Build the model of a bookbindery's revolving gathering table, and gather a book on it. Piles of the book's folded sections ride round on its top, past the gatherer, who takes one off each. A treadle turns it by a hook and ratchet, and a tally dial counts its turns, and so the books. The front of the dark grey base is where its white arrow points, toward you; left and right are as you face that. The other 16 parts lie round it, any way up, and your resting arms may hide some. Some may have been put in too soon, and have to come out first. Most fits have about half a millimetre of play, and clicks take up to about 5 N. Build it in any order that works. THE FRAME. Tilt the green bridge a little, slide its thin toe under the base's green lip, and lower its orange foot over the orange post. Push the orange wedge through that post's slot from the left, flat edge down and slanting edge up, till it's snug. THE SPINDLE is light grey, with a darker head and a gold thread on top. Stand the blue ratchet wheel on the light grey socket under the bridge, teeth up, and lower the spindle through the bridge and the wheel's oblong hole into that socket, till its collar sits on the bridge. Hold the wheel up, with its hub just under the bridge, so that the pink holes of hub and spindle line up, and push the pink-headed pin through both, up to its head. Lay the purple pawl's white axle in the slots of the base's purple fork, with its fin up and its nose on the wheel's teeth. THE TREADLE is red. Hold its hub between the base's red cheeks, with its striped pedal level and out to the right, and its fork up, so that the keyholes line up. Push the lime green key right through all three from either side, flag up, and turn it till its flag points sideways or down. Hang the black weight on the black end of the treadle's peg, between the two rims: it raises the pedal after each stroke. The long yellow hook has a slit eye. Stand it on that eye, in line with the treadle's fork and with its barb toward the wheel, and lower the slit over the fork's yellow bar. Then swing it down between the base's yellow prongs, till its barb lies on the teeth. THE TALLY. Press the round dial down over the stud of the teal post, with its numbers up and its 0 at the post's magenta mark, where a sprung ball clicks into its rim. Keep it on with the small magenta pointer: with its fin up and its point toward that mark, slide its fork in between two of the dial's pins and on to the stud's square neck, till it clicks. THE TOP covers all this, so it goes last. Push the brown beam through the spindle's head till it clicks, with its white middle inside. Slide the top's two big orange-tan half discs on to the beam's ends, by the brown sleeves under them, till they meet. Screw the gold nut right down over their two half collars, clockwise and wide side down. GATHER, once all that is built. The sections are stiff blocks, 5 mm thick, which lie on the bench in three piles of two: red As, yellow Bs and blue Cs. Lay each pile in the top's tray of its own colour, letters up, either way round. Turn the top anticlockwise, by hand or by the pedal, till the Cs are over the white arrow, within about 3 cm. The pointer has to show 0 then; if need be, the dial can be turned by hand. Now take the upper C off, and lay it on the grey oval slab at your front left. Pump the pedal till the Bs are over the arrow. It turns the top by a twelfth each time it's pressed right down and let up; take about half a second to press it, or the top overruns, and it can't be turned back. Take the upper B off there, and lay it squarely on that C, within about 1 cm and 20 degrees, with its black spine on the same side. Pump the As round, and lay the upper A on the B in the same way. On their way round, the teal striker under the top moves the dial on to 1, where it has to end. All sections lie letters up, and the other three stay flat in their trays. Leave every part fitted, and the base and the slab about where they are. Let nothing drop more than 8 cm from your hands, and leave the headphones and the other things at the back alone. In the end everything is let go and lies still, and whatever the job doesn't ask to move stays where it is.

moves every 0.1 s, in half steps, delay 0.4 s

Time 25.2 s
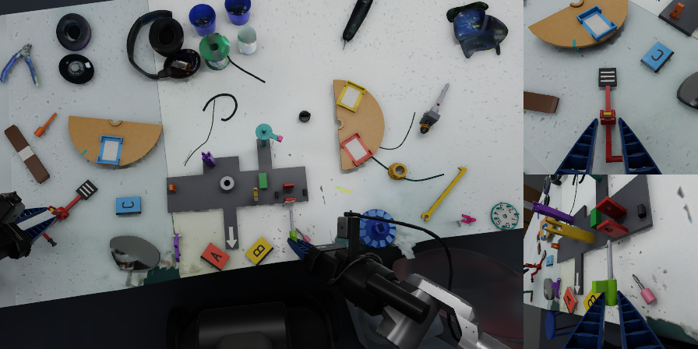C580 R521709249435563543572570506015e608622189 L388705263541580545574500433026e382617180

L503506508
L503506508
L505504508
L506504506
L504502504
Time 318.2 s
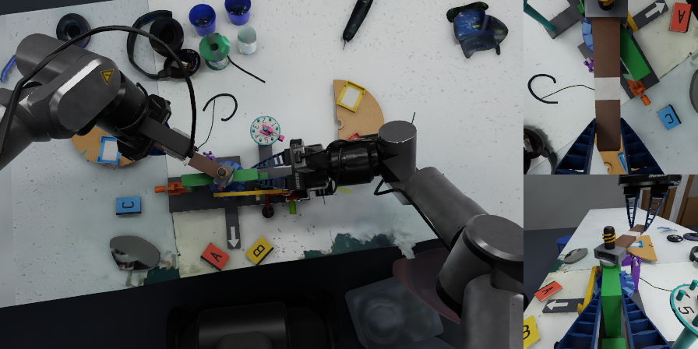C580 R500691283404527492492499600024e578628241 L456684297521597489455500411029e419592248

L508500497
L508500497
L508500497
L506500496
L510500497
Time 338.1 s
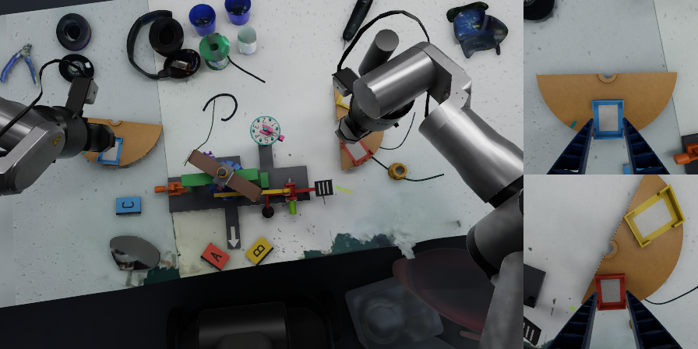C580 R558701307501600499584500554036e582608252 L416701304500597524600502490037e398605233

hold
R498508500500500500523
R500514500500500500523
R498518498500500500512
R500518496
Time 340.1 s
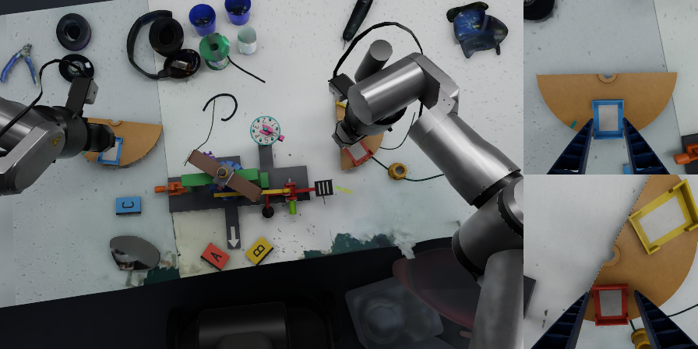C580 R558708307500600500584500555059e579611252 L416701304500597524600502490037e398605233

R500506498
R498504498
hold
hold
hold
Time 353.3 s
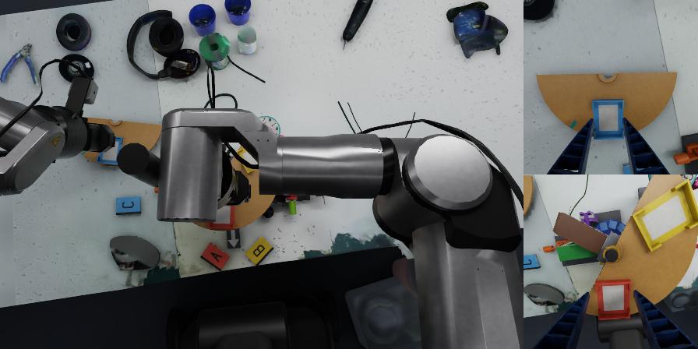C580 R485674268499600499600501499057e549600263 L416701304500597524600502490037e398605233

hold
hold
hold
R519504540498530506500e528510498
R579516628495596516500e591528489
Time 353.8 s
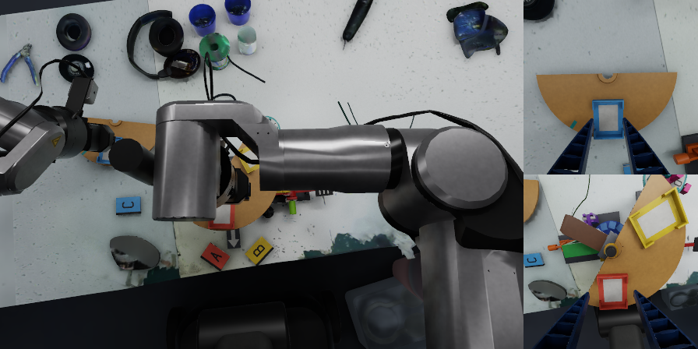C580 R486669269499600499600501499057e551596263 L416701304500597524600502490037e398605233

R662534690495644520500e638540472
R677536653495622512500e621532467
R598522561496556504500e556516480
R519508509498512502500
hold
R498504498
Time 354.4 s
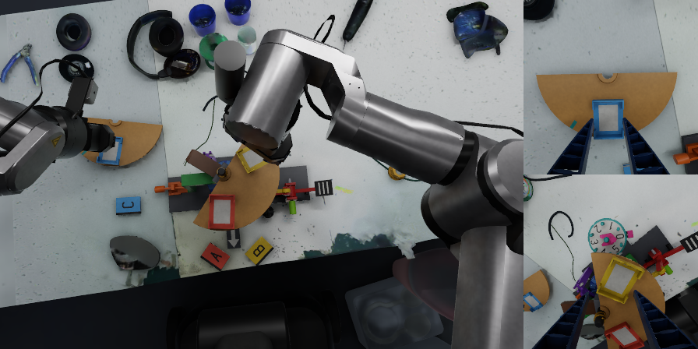C580 R505672295489599502576510436057e566599261 L416701304500597524600502490037e398605233

R498502496
R498502496
R500502498
hold
R508506501498504502500e506506496
R532522502496520504500e523516488
R568544505492542505500e546528473
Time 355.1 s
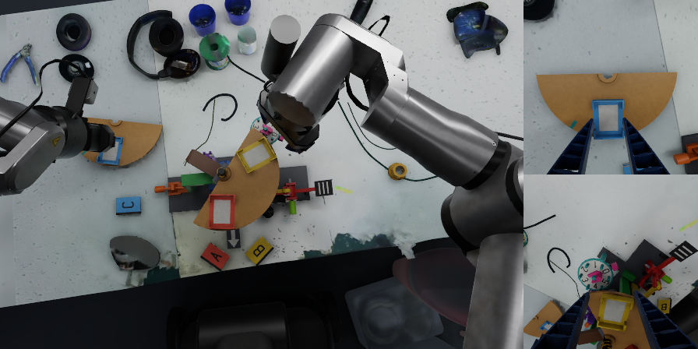C580 R513674300488599502565510425057e573602258 L416701304500597524600502490037e398605233

R606564504490560503500e565538457
R637578498488574503500e578542442
R663584488488582499500e585538428
R686584476488584495500e584530420
R693574462491580491500e578518418
R688562454493572487500e570508421
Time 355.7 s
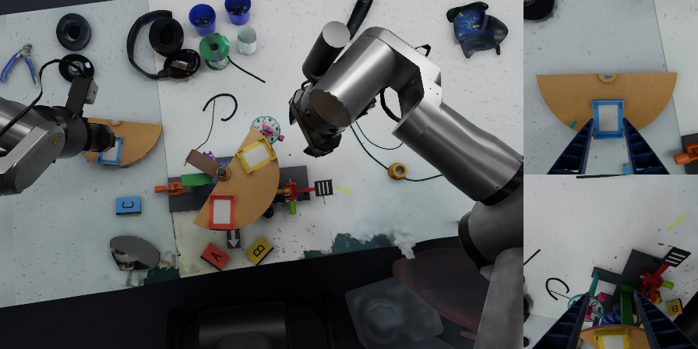C580 R527684301484599501536507407057e582607252 L416701304500597524600502490037e398605233

R666546452495560486500e555498432
R631530458497544488500e540494447
R582514472499526492500e524494468
R535504489498510496500e509498487
R510500499
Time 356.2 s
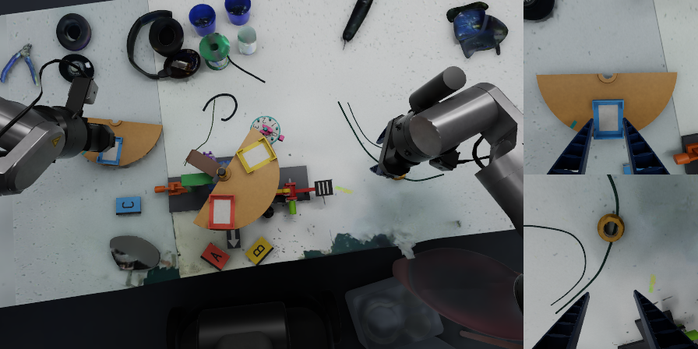C580 R568700295490599503472500404057e600613235 L416701304500597524600502490037e398605233

hold
hold
hold
L500508502500500500522
L500516504500500500522
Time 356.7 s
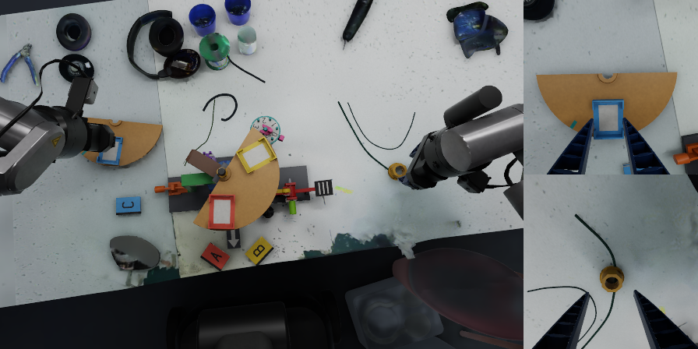C580 R586704289497600503452501412057e605612227 L416701304500597524600502490037e399605233

L500518504500500500512
L500516502
L500514502
L500510500
L500508500
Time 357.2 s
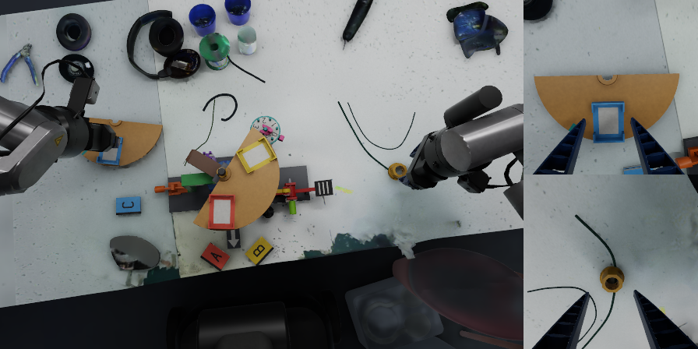C580 R586704289497600503452501412057e605612227 L416703305500597524599502490057e399606233

L498510502
L500510502
L500510502
L500510502
L500510500
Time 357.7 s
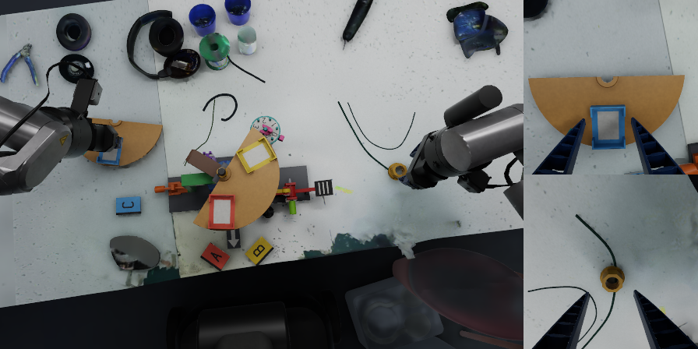C580 R586704289497600503452501412057e605612227 L416706305500597524599502490058e401608234

L500510500502500500500
L500506500
L500506500
L500506502
L500510502
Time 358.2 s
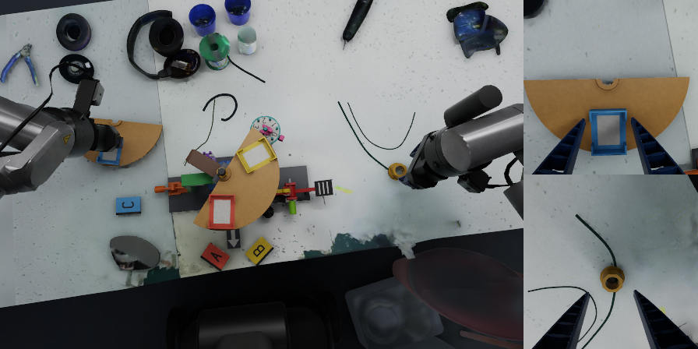C580 R586704289497600503452501412057e605612227 L416708306500597524600502490058e403609234

L498510502
L500510502
L500508502
hold
hold
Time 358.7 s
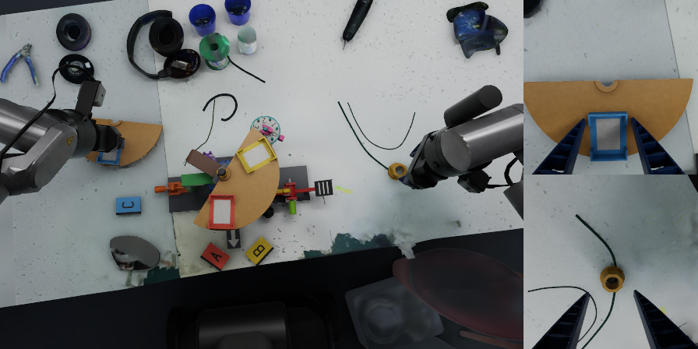C580 R586704289497600503452501412057e605612227 L416710306500597525599503490058e403610234

hold
hold
L500500500500500500480
L500500500500500500480
L500500500500500500488
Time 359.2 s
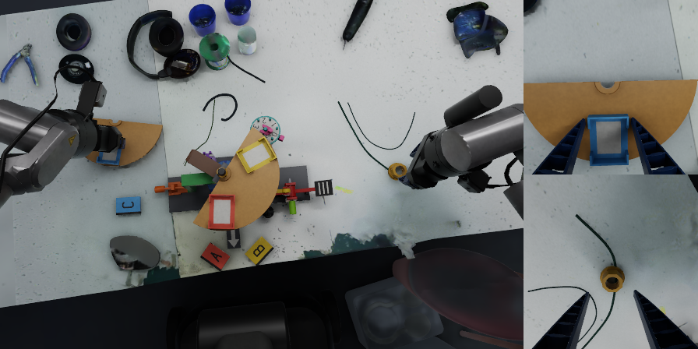C580 R586704289497600503452501412057e605612227 L416711307500597525599503490058e404611235

L500500500500500500489
L500500500500500500489
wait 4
L500488500
L500476500
L500478502
L500478502
L500472502
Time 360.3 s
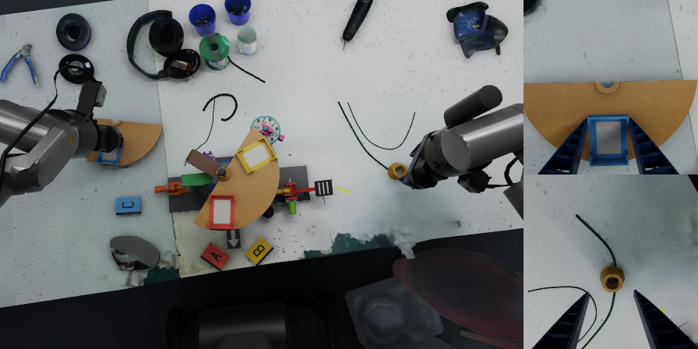C580 R586704289497600503452501412057e605612227 L416711307500597525599502490050e404611235

L498478504
L500490504
hold
hold
hold
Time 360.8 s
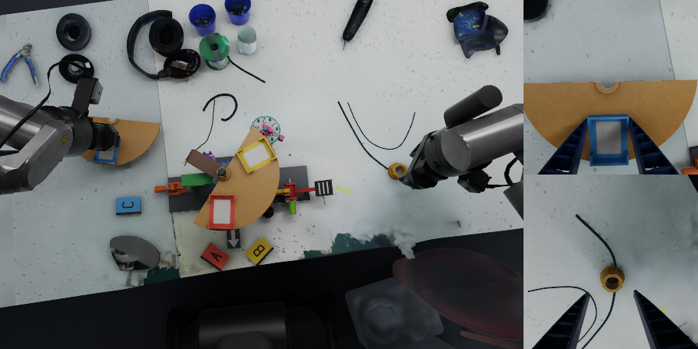C580 R586704289497600503452501412057e605612227 L416706306500597525599503490050e402608234

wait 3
L502496500500502502490e500498502
L508492501500508502490e502494504
L516486503500518502490e502490506
L524480504498526502490e503486508
L532472504498534502490e505482510
L538466505498540502490e505478512
L540462503498546504490e505474512
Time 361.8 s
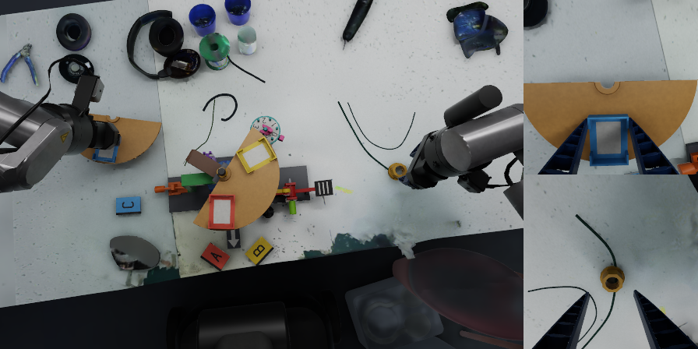C580 R586704289497600503452501412057e605612227 L418704307500597525599503486050e402607235

L542460501500550504490e505472512
L546458497500552504490e505470512
L545456493500554504490e505468512
L545454493500558504490e507466513
L543454489500558504490e507466513
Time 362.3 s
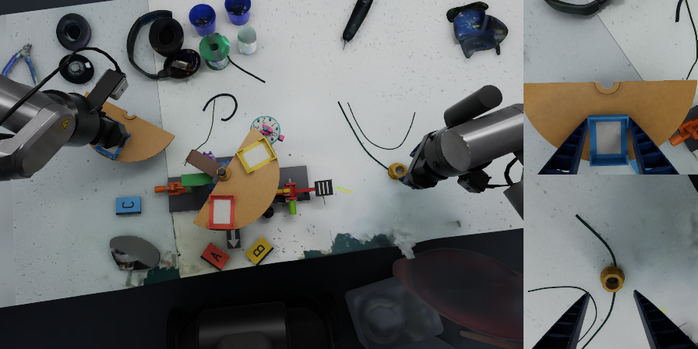C580 R586704289497600503452501412057e605612227 L427696307507597521587505451050e403601237

L541456487500556504490e507466511
L537460485500554504490e507468511
L533462484500550504490e507468509
L529464482500546502490e506470506
L523468482500542502490e506474504
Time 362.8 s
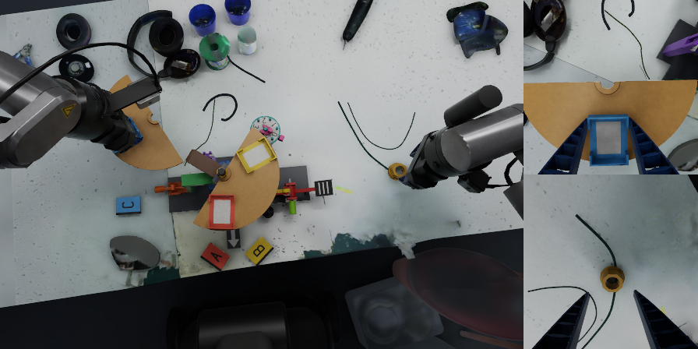C580 R586704289497600503452501412057e605612227 L439684305514598515550507414050e404593240

L519474483500536502490e506478504
L517480487500530502490e506482504
L511484491500522502490e504488502
L504492494500512500490e502494502
L502498496e500498500
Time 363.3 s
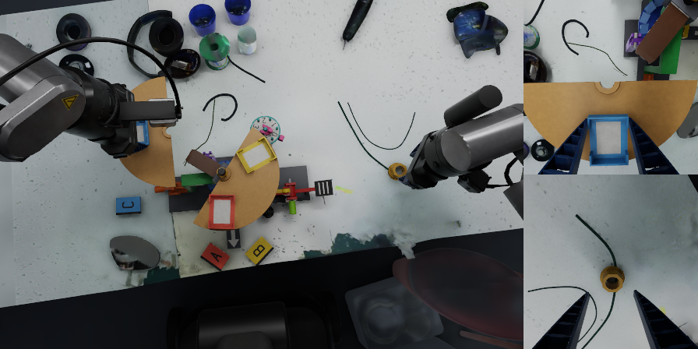C580 R586704289497600503452501412057e605612227 L447675301517598509509507401050e405586242

hold
hold
hold
hold
L502502500498504502490e506502504
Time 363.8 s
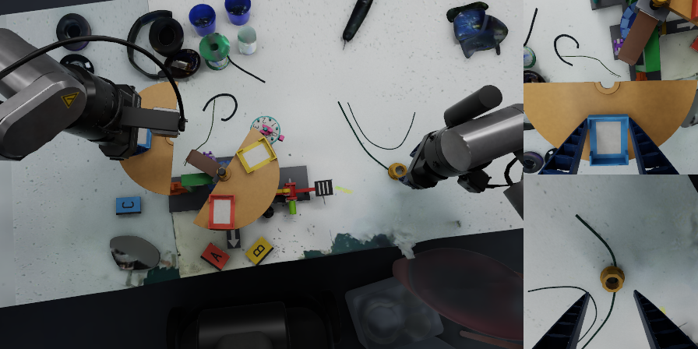C580 R586704289497600503452501412057e605612227 L449672299518598506495507400050e406583242

L510508497496514502490e515504509
L525512492494526500490e527506516
L533516488492534497490e537508521
L539518489492540497490e543508521
L541516489492540497490e547508521
L539512491494536496490e543508519
L531510494496530496490e535506513
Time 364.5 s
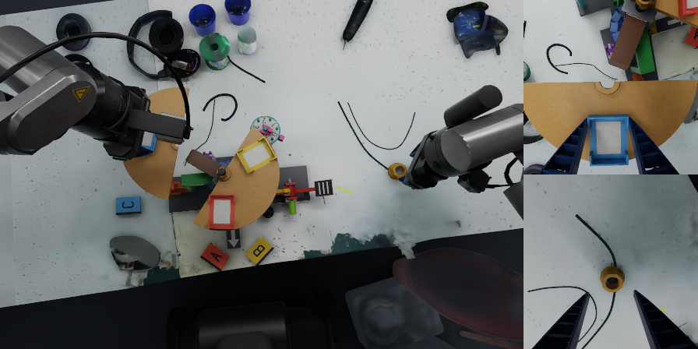C580 R586704289497600503452501412057e605612227 L453674298518598501481504402050e410584244

L516506495496518498490e523504508
L506502498498506500490e510502503
hold
hold
hold
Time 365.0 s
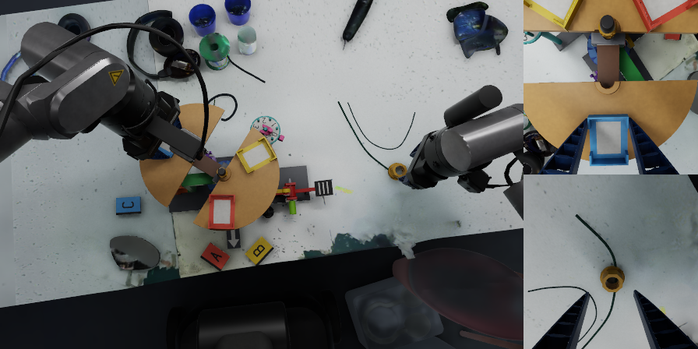C580 R586704289497600503452501412057e605612227 L462677295520597490451501413050e419586249

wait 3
L504504498
L506508496
L508512495500500502490
L504510494
L506506494
L506504496
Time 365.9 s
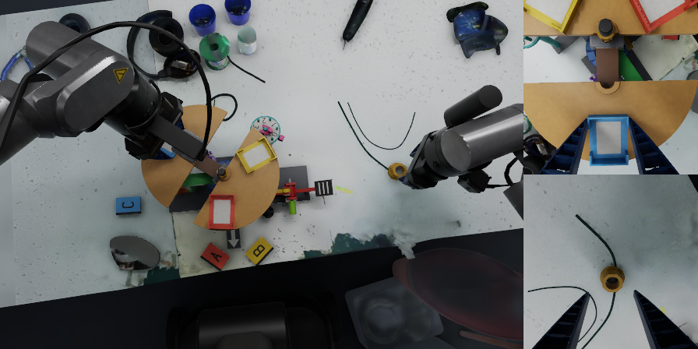C580 R586704289497600503452501412057e605612227 L462678295520597489450500414050e420586249

L508502495
L506502494
L506502496
L506502496
L508500497
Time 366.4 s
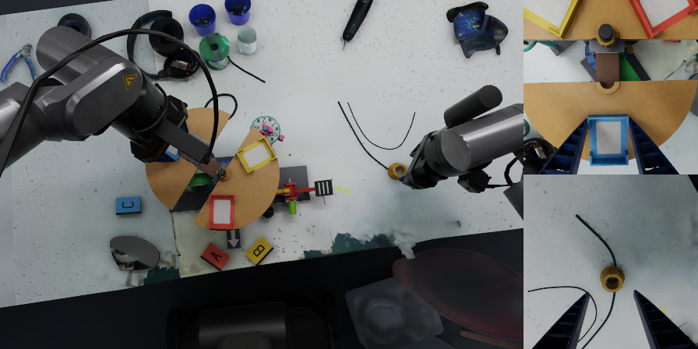C580 R586704289497600503452501412057e605612227 L464679294519598489450500413050e421587250

L508500495
L506500496
L506502496
L506502496
L508500495
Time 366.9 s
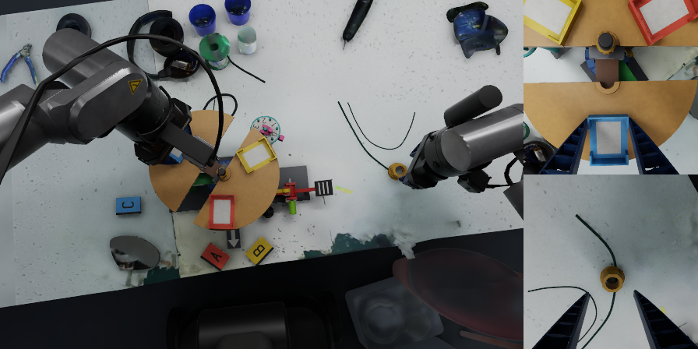C580 R586704289497600503452501412057e605612227 L466679293519598489450500413050e422587250

L508500495
L506500496
L502502500
hold
hold
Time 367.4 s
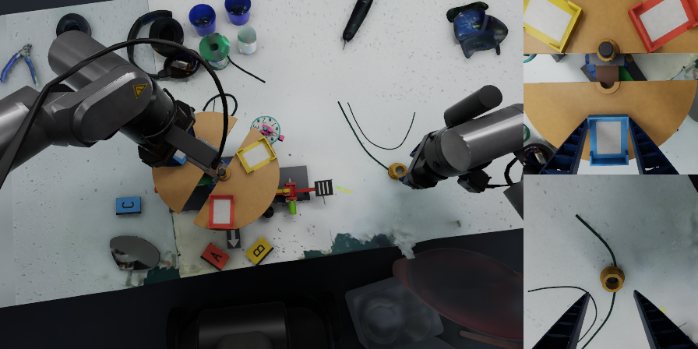C580 R586704289497600503452501412057e605612227 L467679292519598489450500413050e422587250

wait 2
L502500498
L506500496
L508500495
L508500495
L508500495
L508500495
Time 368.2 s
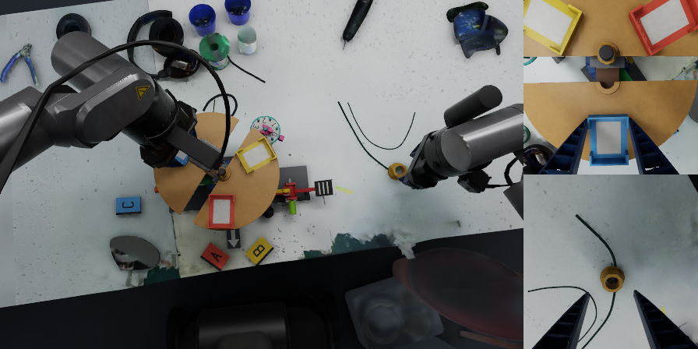C580 R586704289497600503452501412057e605612227 L468680292519598489450500413050e422587250

L508500495
L508500495
L508500495
L506500494
L504500496
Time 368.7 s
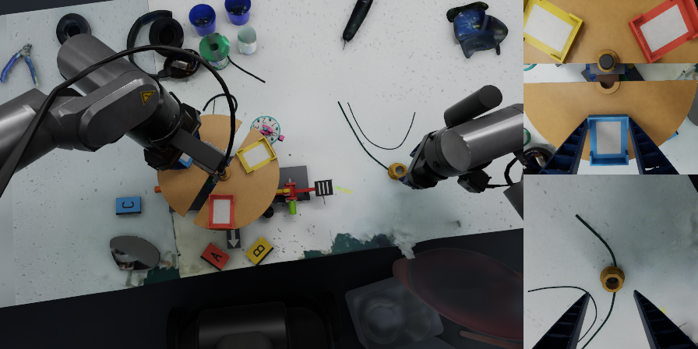C580 R586704289497600503452501412057e605612227 L470680291519598489450500413050e422586250

hold
hold
hold
L504500498
L506500496
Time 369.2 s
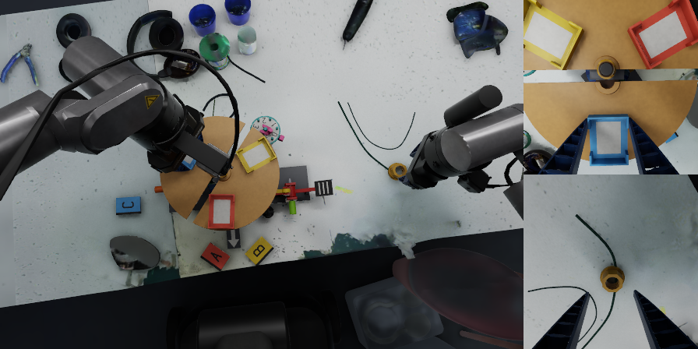C580 R586704289497600503452501412057e605612227 L471680290519598489450500414050e423586250

L508500495
L508500495
L508502495
L508502495
L510502495
L515502493
L515502491
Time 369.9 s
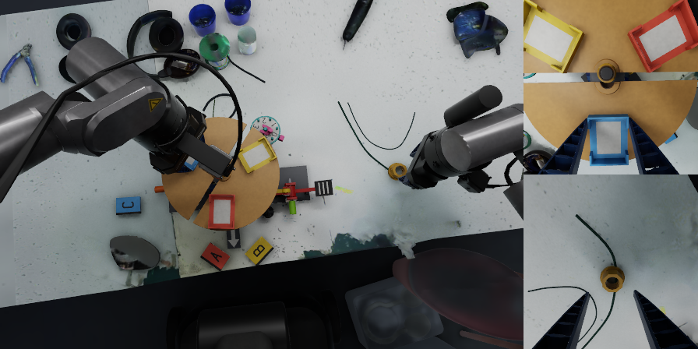C580 R586704289497600503452501412057e605612227 L472679289519598489450500413050e423586250

L513500491
L504500496
hold
hold
hold
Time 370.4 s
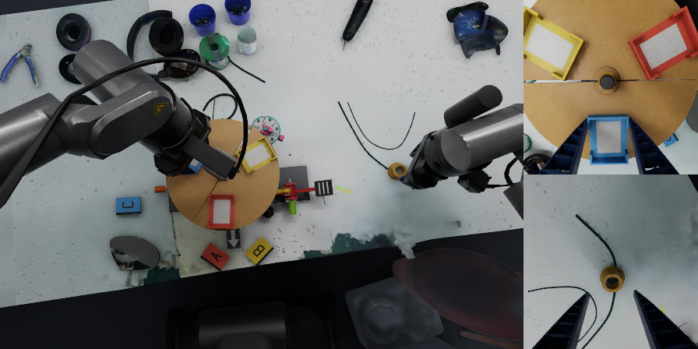C580 R586704289497600503452501412057e605612227 L474680288519598489450500414050e423586250

L500500500500500500514
L500500500500500500508
hold
hold
hold
hold
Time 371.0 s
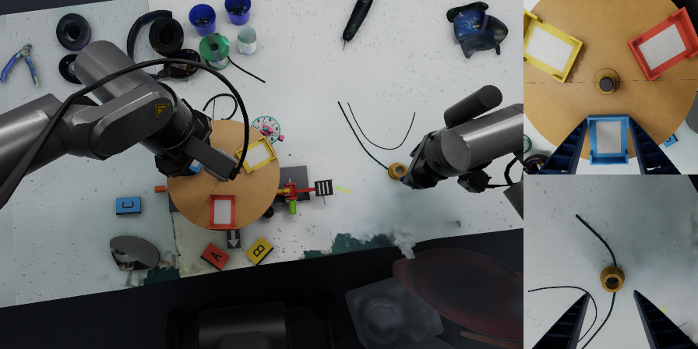C580 R586704289497600503452501412057e605612227 L474680288519598489450500414055e423586250

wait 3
L498488502
L496476504
L494470504
L496478504
L496478504
L494474504
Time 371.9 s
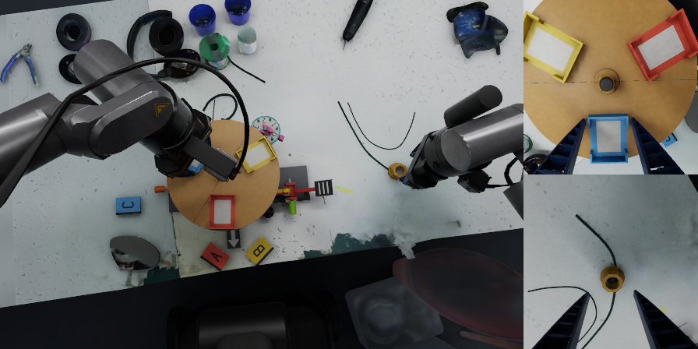C580 R586704289497600503452501412057e605612227 L474679288519598489450500414058e423585250

L494470506
L496478504
L498488502
L498496500
hold
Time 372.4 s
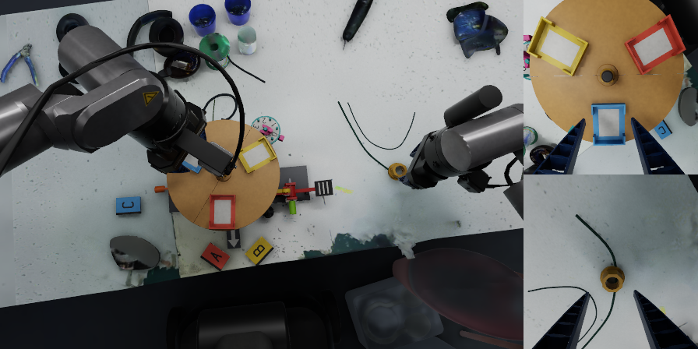C580 R586704289497600503452501412057e605612227 L473672289519598489450500414058e422582250

hold
L484494493498500498500e480504493
L449484480e441514478
L414478476e414520464
L423480482500498500500e430516465
L465492491e469508484
